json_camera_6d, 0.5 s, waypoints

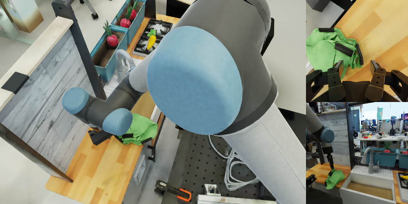R -151 116 870, 23 43 88, -84 54 -4, 52. Camera 1227, 0 -55 -83
{"arm": {"position": [-0.151, 0.116, 0.870], "rotation": [0.488, 0.728, -0.482, -0.843, 0.537, -0.043], "gripper": 0.052}}

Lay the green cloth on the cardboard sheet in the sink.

{"arm": {"position": [-0.146, 0.128, 0.893], "rotation": [0.486, 0.729, -0.482, -0.844, 0.535, -0.041], "gripper": 0.052}}
